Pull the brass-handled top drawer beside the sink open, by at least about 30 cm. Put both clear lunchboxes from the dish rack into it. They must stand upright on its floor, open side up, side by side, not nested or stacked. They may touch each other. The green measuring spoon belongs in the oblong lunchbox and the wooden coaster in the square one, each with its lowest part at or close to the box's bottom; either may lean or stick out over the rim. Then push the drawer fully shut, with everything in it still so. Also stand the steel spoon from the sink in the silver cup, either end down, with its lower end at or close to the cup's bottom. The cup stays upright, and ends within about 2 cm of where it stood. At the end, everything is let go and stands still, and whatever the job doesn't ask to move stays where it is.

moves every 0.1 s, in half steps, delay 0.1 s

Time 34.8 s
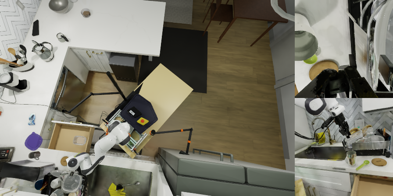C574 R323896183465589470490465407036e441817269

R503512439492506512500
R492528454494504508500
R479538470497504505500
R470542484498506504500
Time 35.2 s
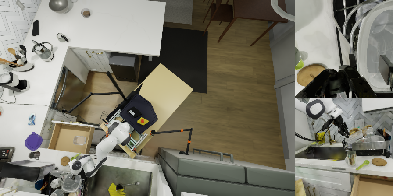C574 R325897176461587468491462408036e441817267

R467540489498506504500
R467534492498506504500
R469528492500506506500
R473522494500504506500
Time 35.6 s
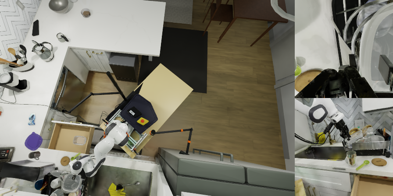C574 R323903174462586467491461408036e436817266

R475520495501504504500
R475520495502504506500
R475518495502504506500
R476514497502504506500
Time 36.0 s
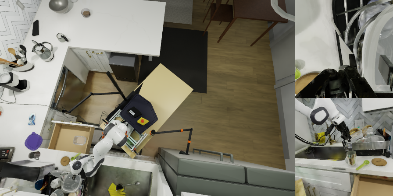C574 R322906174462586467490461409036e434816265

R479508497502504506500
R480504499501504507500
R480500499501504507500
R480502499501504507500
